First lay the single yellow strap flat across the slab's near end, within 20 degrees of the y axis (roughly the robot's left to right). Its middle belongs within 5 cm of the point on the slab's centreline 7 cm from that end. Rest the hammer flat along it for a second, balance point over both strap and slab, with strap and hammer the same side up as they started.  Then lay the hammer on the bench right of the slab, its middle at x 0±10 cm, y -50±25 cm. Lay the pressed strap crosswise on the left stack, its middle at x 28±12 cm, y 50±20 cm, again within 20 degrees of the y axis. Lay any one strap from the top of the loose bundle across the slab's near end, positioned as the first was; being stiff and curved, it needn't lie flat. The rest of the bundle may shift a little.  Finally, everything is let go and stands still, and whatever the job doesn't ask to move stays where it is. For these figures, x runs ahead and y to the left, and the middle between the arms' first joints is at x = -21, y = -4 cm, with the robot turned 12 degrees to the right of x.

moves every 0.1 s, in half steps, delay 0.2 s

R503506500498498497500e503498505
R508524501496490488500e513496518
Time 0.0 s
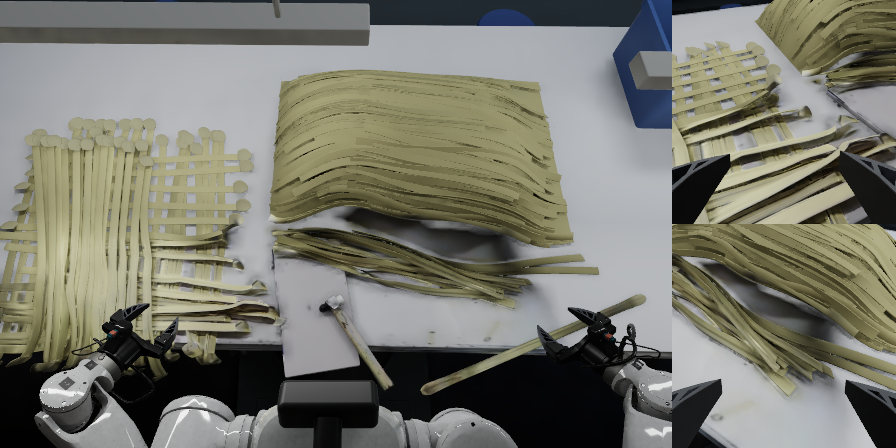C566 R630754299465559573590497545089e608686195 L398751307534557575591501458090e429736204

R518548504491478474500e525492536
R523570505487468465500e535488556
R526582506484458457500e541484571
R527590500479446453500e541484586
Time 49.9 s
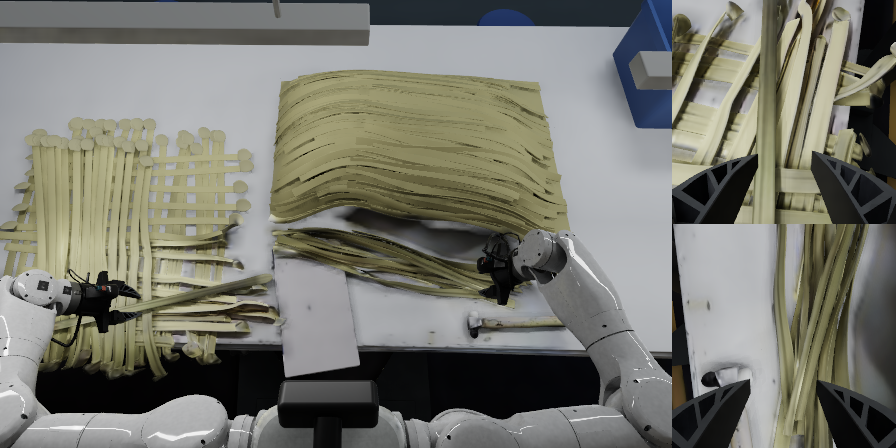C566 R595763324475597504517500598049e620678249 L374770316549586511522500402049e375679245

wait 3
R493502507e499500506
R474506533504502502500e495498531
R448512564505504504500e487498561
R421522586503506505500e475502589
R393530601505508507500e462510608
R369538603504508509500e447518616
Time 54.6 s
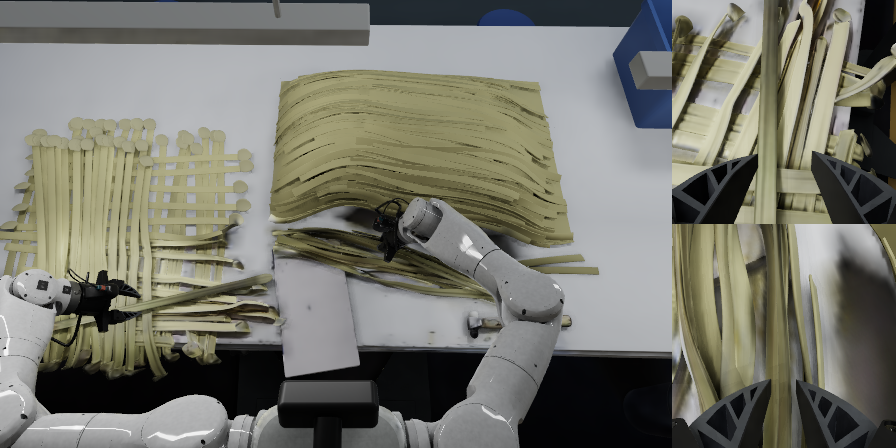C566 R535790362464593513533500594019e590692293 L374770316549586511522500402049e375679245

R500502500498500501492
R502502499500502500493
R500502497500500500494
R500502497498500501494
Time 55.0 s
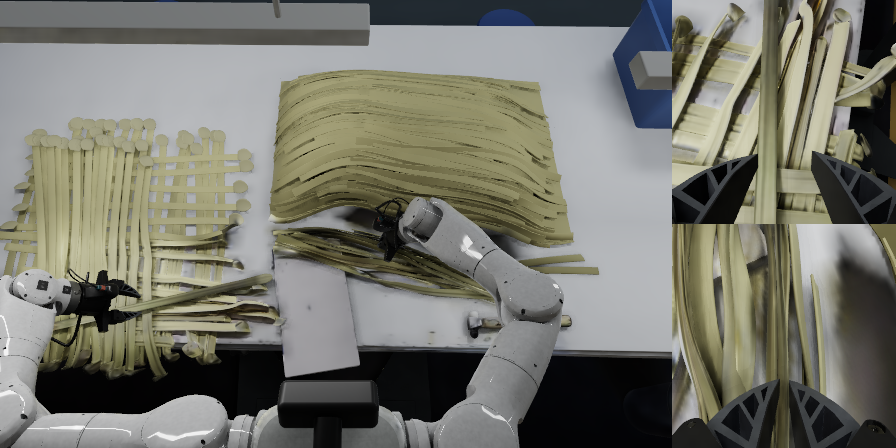C566 R535790362464593513533500594007e590692293 L374770316549586511522500402049e375679245

R500462497
R502424499
R487402478503490500500
R472402454503478500500
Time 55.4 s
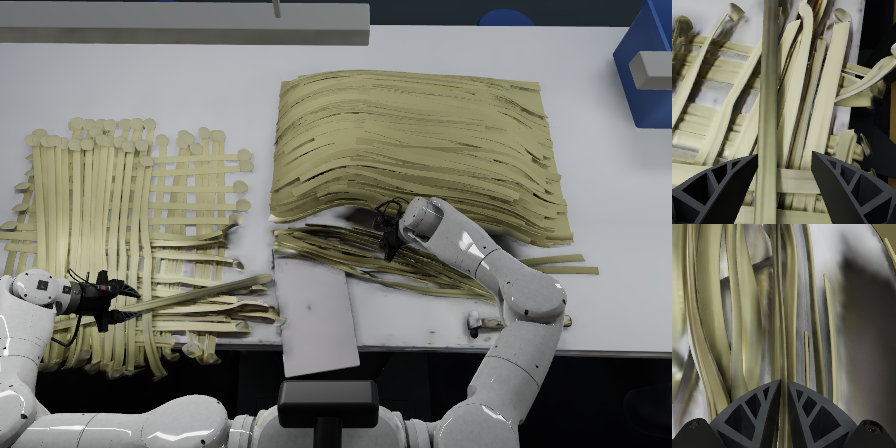C566 R535784360465593511533501594003e593689292 L374770316549586511522500402049e375679245

R462416426501468502500
R461428417503464500500
R460434409500462500498
R458432410500462500498
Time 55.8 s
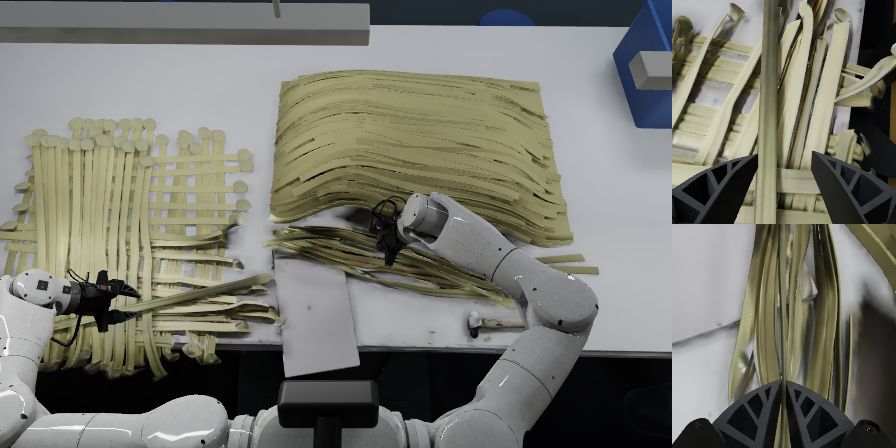C566 R529768347463593505514501599003e599680288 L374770316549586511522500402049e375679245

R460432413503464500498
R461434410503464500498
R465440419503466500498
R467446430503470500498
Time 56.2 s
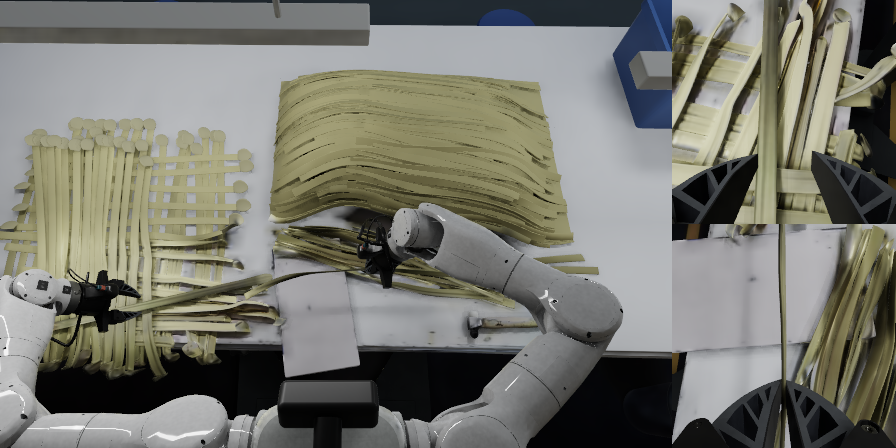C566 R520755328463593495488501599003e602674285 L374770316549586511522500402049e375679245

R481468462501484502498
R493486490
R500494503
R500494503
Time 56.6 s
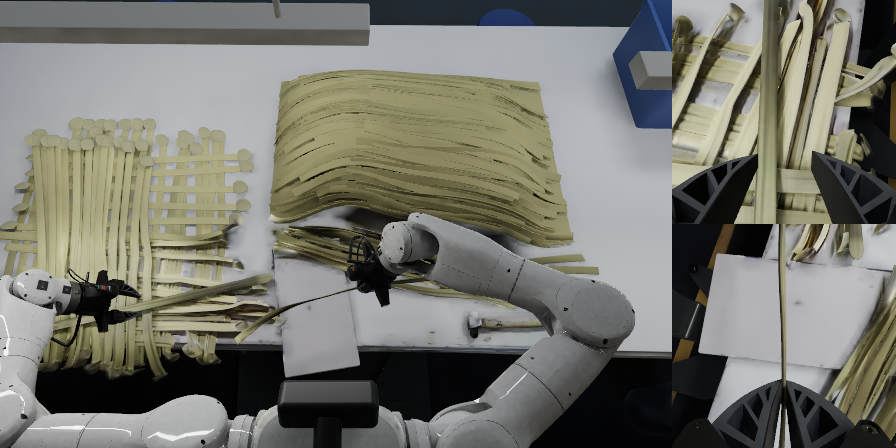C566 R517749319464593490476501597003e603671284 L374770316549586511522500402049e375679245

R500494503
R500494503
R500496503
hold
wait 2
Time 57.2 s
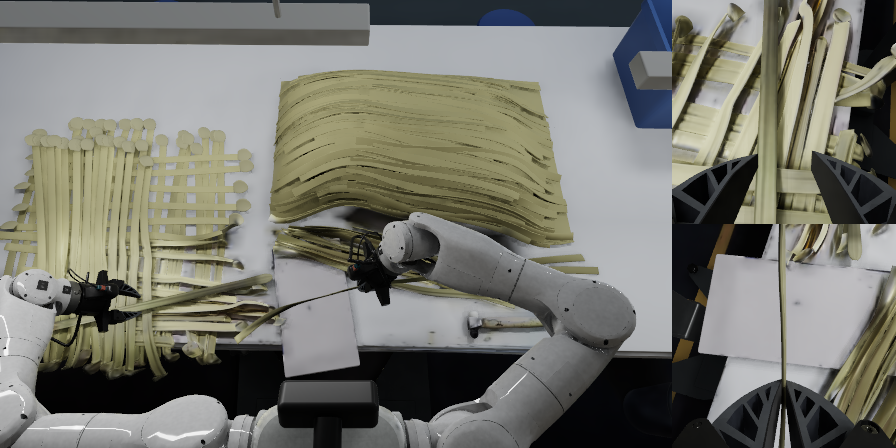C566 R517749319464593490476501597003e602671284 L374770316549586511522500402049e375679245

R493510497e495502506
R473540490e482512520
R449580473e466530539
R431612448496496498498e450546550
R421626426495494496498e438558554
R417630411496494498498e430568550
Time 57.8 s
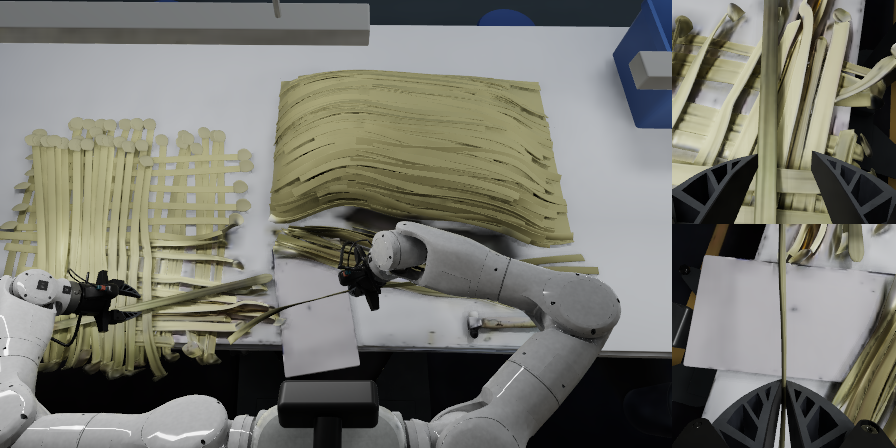C566 R508761316463593492476499597003e597676289 L374770316549586511522500402049e375679245

R422620404497494500498e430572540
R435602402497494500498e436568528
R448574417499494498498e447556518
R469546443e465536510
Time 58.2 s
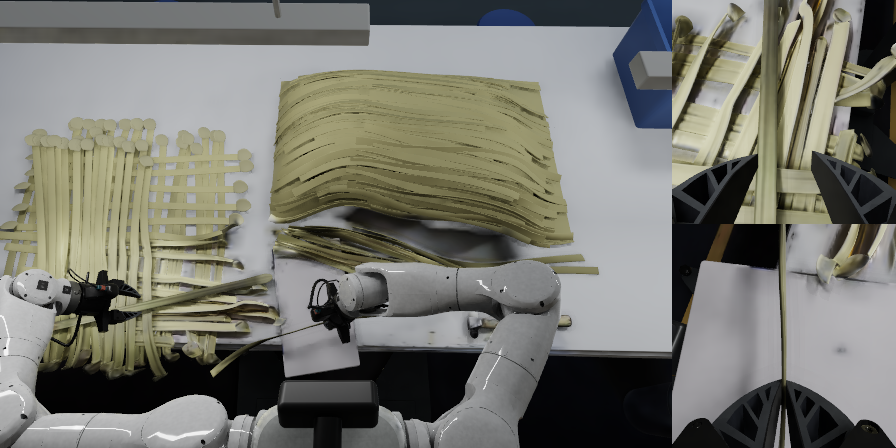C566 R492784300463593490474500596003e586688297 L374770316549586511522500402049e375679245

R486520473e485516503
R499508491
R500504497
hold
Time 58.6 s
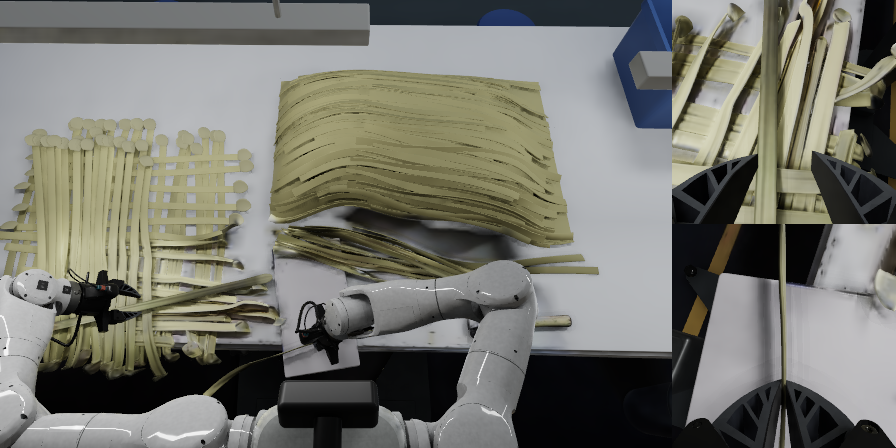C566 R488790293464593489472500596003e580693299 L374770316549586511522500402049e375679245

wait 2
R500502497500500500540
R502502499500500500540
R502500499500500500540
R500500500500500500523
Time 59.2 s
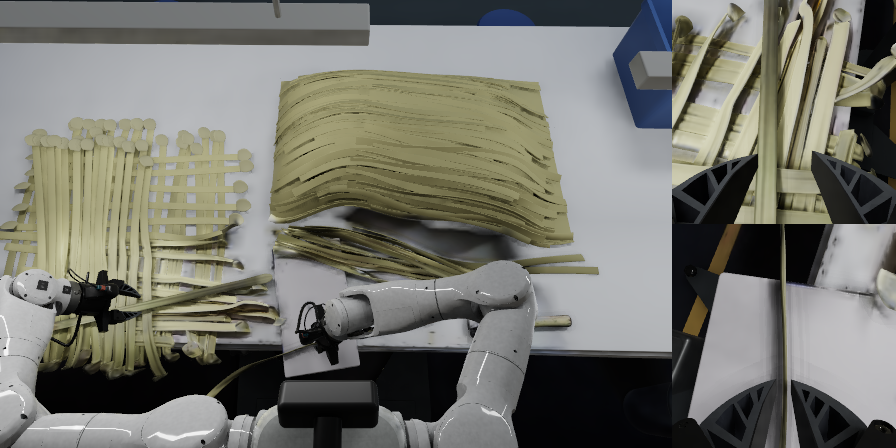C566 R488790293464593489472500596031e580694299 L374770316549586511522500402049e375679245

R500500500500500500510
hold
hold
hold
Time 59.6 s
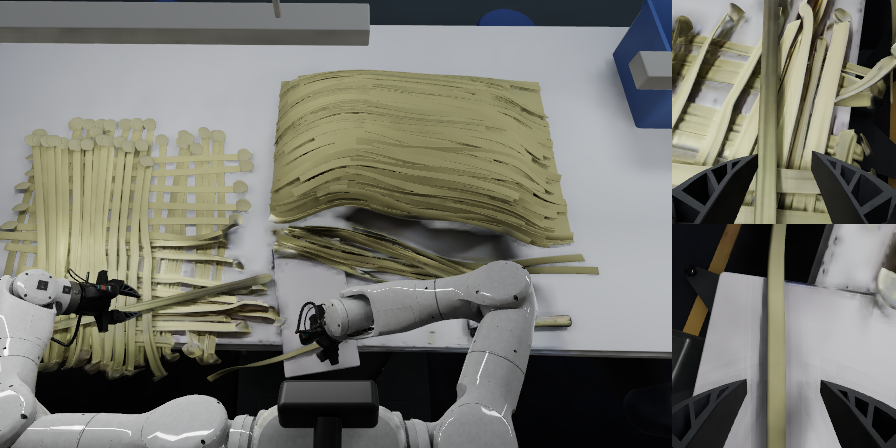C566 R488790293464593489472500596054e580693299 L374770316549586511522500402049e375679245

hold
R504470502502498496500
R510440503504498492500
R526420513506500491500
R549420517505500489500
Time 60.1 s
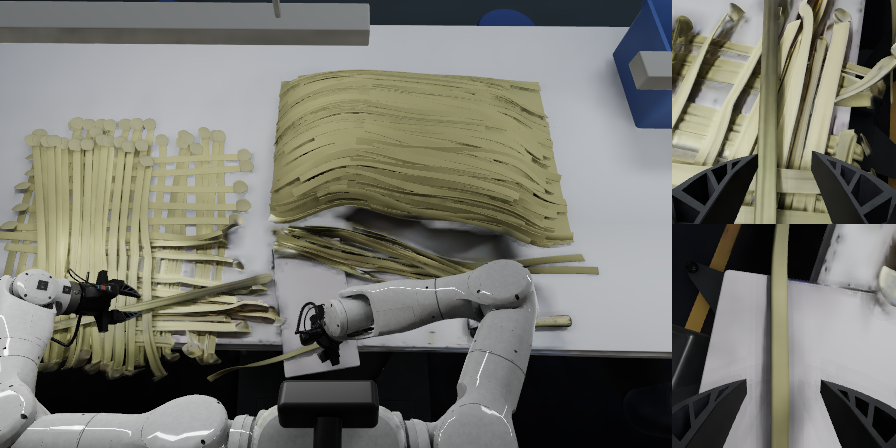C566 R489785293468594490471500596054e581689299 L374770316549586511522500402049e375679245

R566428524504500488500e532406490
R573436527505500489500e532402482
R570450526506500488500
R560458519505500489500
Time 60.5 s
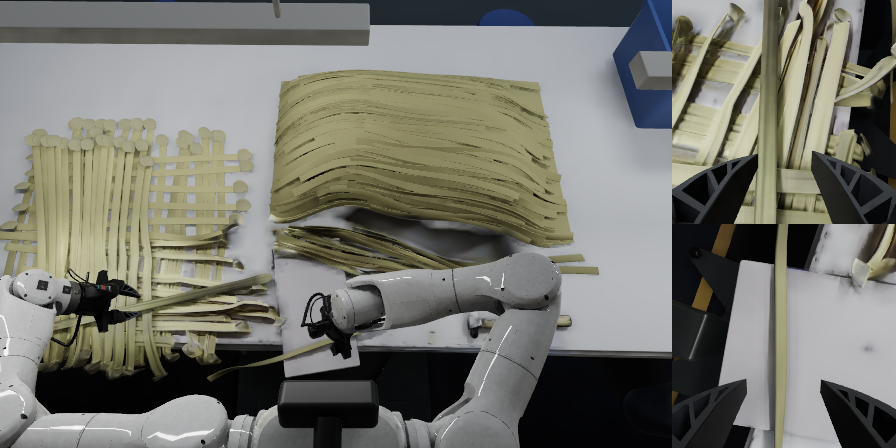C566 R501771297475597493471500596054e587676297 L374770316549586511522500402049e375679245

R534476510503500493500
R511492505e504480495
hold
hold
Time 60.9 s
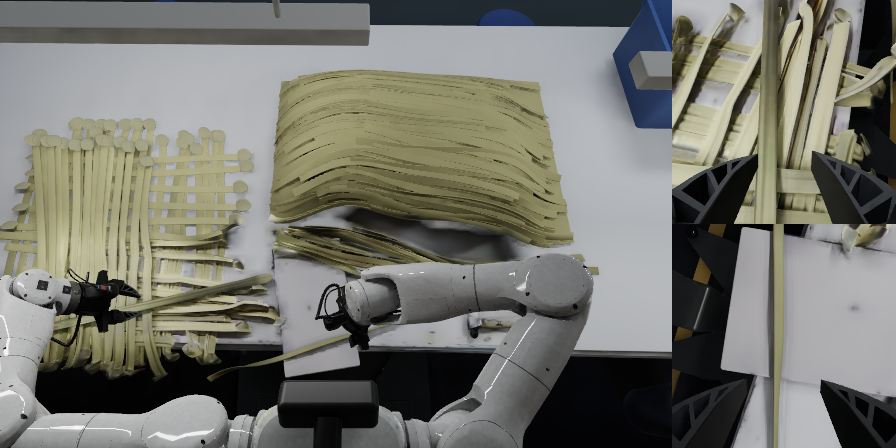C566 R509766299480598494472500596054e591667294 L374770316549586511522500402049e375679245

hold
hold
hold
hold
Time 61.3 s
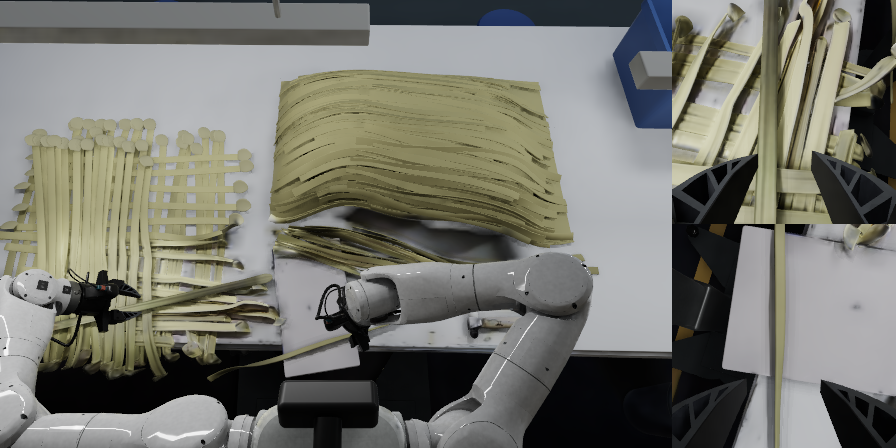C566 R509766299480598494471500596054e590667294 L374770316549586511522500402049e375679245

hold
hold
hold
hold
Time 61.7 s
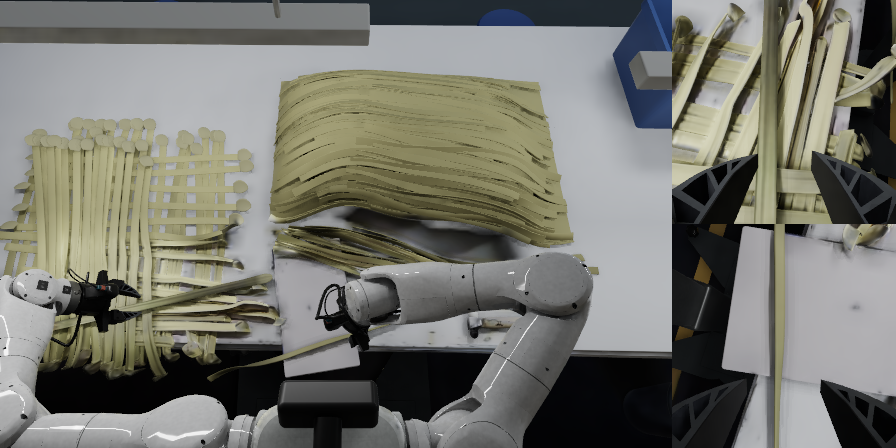C566 R509766299480598494471500596054e590666294 L374770316549586511522500402049e375679245

hold
hold
hold
hold
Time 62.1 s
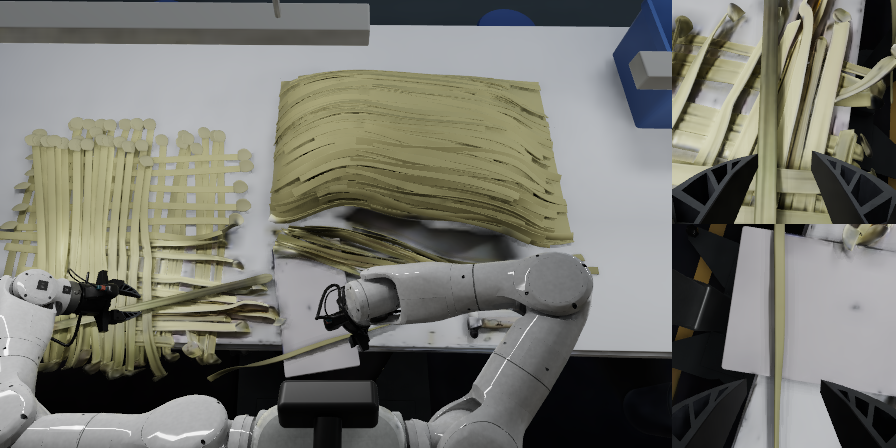C566 R509766299480598494471500596054e590666294 L374770316549586511522500402049e375679245

done
